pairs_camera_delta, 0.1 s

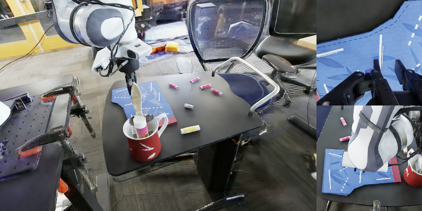R -91 -38 673, 8 79 61, -14 -60 79, 28. Camera 414, -9 -78 -61

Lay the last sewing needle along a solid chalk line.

position x=+72 y=-31 z=+4 rotation rx=+0.3 ry=+2.3 rz=+1.8 grip=-1
